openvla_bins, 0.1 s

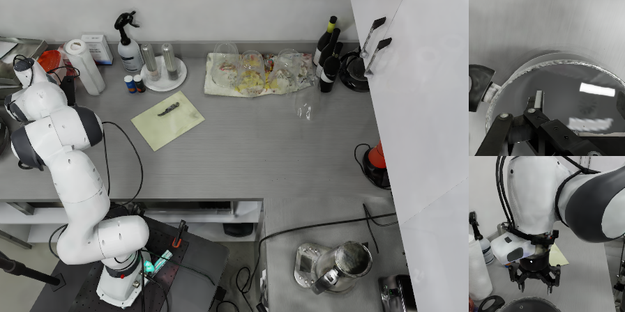R -703 -154 1535, -1 44 90, 22 88 -43, 75. Camera 1474, 0 -45 -89

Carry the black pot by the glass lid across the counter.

118 129 126 128 124 120 216
